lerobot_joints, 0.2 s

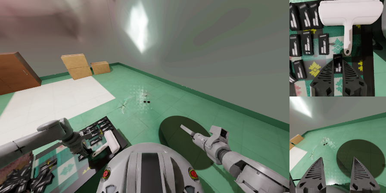R joints -100 16 25 -167 49 -66 -17, 343 -278 222, 78 -1 -62, -32 -86 -39, 119. L joints 79 72 -4 -112 -1 56 -58, 286 472 28, 1 0 -100, -78 -62 -1, 32. Base. Camera 40 28 733, 81 0 -59, 0 -100 0
{"right_j1.pos": -100.2, "right_j2.pos": 15.9, "right_j3.pos": 25.2, "right_j4.pos": -166.9, "right_j5.pos": 48.6, "right_j6.pos": -65.8, "right_j7.pos": -17.4, "right_grip.pos": 99, "left_j1.pos": 79.2, "left_j2.pos": 72.2, "left_j3.pos": -4.4, "left_j4.pos": -112.5, "left_j5.pos": -1.4, "left_j6.pos": 55.6, "left_j7.pos": -58.5, "left_grip.pos": 27, "forward.pos": 0.0, "left.pos": 0.0, "turn_left.pos": 0.0}

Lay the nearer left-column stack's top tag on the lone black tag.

{"right_j1.pos": -100.2, "right_j2.pos": 15.9, "right_j3.pos": 25.2, "right_j4.pos": -166.9, "right_j5.pos": 48.6, "right_j6.pos": -65.8, "right_j7.pos": -17.4, "right_grip.pos": 99, "left_j1.pos": 79.1, "left_j2.pos": 72.2, "left_j3.pos": -4.4, "left_j4.pos": -112.5, "left_j5.pos": -1.1, "left_j6.pos": 55.7, "left_j7.pos": -58.3, "left_grip.pos": 23, "forward.pos": 0.0, "left.pos": 0.0, "turn_left.pos": 0.0}
